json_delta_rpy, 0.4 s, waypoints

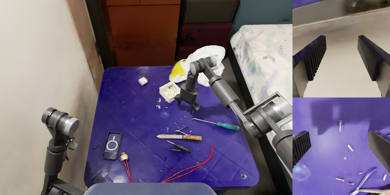R 650 -192 31, 5 -1 -100, -60 -80 -2, 74. L 370 379 98, 4 16 -99, -98 19 0, 46. Camera 12 -4 957, 62 3 -79, 0 -100 -3

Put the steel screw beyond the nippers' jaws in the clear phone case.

{"right": {"position": {"x": 11.8, "y": -9.2, "z": -19.0}, "rotation": {"roll": 0.9, "pitch": 0.2, "yaw": -0.6}, "grip": 1.00}, "left": {"grip": 0.65}}
